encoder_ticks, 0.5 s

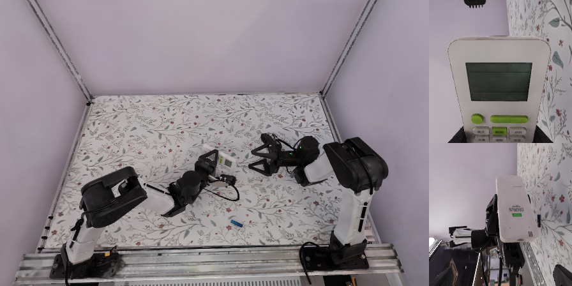R joints 12 119 38 80 -78 92, 312 -158 130, 0 100 0, -3 0 -100, 91. L joints -59 126 55 63 -29 87, 338 -20 106, 85 -51 -11, -8 8 -99, 55. Camera -116 -2 889, 55 -2 -83, -3 -100 1
2190,3403,2484,2962,1165,3090,91,1372,3483,2678,2765,1717,3040,55

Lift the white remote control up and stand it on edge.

2197,3410,2505,2968,1168,3093,91,1360,3498,2712,2822,1717,3070,14
